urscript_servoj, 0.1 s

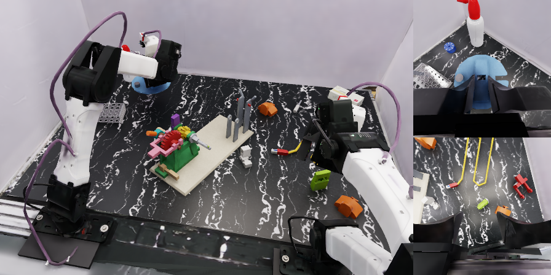R joints 13 42 33 -38 20 22, 222 -301 132, 72 -19 -67, -28 -96 -2, 88. L joints -15 126 91 -4 -51 -31, 553 270 101, 68 62 -39, 67 -74 0, 32. Camera -351 -97 716, 71 13 -69, 18 -98 0
servoj([0.2310, 0.7307, 0.5804, -0.6612, 0.3485, 0.3902]) # right
rq_move(4) # right
servoj([-0.2655, 2.2031, 1.5936, -0.0744, -0.8980, -0.5436]) # left
rq_move(164) # left

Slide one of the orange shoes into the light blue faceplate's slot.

servoj([0.1341, 0.6816, 0.4899, -0.6935, 0.4072, 0.4608]) # right
rq_move(3) # right
rq_move(255) # left
